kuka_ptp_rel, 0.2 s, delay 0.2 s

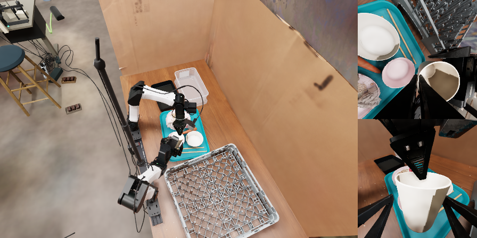R joints 48 68 17 27 0 4, 233 7 153, 61 69 -38, 73 -68 -5, 89. L joints -21 101 81 -67 34 16, 278 41 169, -17 -54 -82, -57 -62 53, 6. Camera 91 -505 1277, 16 50 -85, 95 -31 0

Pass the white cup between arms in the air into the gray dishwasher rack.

R: PTP_REL {A1 -0.05, A2 -0.01, A3 0.05, A4 -0.19, A5 0.07, A6 -0.18}
R: GRIP(46.6)
L: PTP_REL {A1 -0.01, A2 -0.03, A3 0.06, A4 -0.08, A5 -0.19, A6 -0.06}
L: GRIP(0.0)
